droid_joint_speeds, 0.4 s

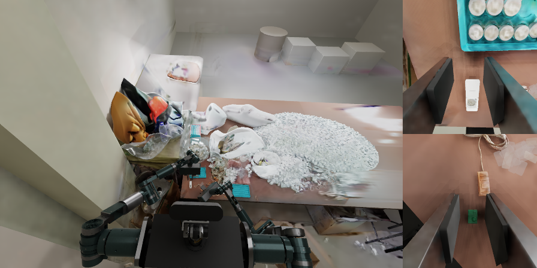R joints -80 89 55 -102 11 83 -9, 406 -34 16, 32 33 -89, 73 -69 0, 22. L joints -136 -108 147 -47 -35 92 -55, 511 68 29, -13 0 -99, 4 -100 -1, 26. Camera -123 -5 1278, 66 0 -75, 3 -100 3

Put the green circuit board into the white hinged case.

[0.00, 0.00, 0.00, 0.00, 0.01, 0.00, 0.00, 0.80, 0.00, 0.00, 0.00, 0.00, 0.00, 0.00, 0.00, 0.69]
